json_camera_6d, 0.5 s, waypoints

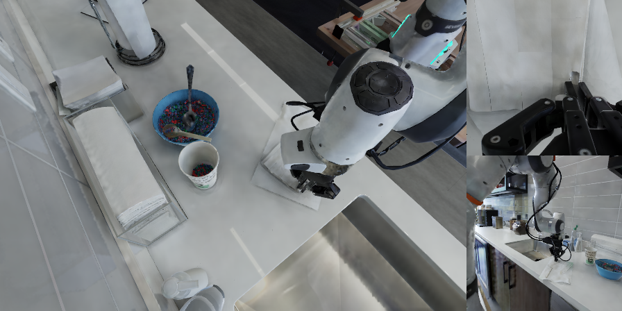R 172 76 576, -1 45 89, 70 64 -32, 9. Camera 739, 0 -45 -90
{"arm": {"position": [0.172, 0.076, 0.576], "rotation": [0.719, -0.617, 0.320, 0.695, 0.642, -0.323], "gripper": 0.009}}

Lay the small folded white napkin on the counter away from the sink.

{"arm": {"position": [0.173, 0.073, 0.575], "rotation": [0.713, -0.628, 0.313, 0.701, 0.637, -0.320], "gripper": 0.000}}
